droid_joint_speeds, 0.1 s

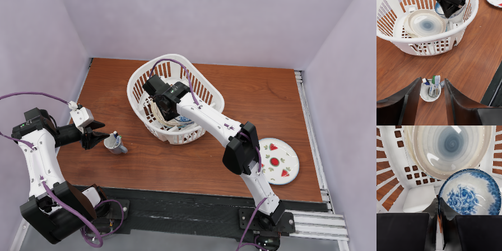R joints 52 132 129 -63 20 15, 348 72 150, 49 11 -86, 50 -85 18, 5. L joints 37 64 55 -75 70 89, 224 293 224, 59 -73 -34, -80 -59 -10, 40. Camera -122 -12 906, 49 2 -87, 7 -100 1

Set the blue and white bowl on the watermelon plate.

[-0.03, -0.43, -0.32, 0.08, 0.13, -0.28, 1.00, 0.00, 0.00, 0.00, 0.00, 0.00, 0.00, 0.54]
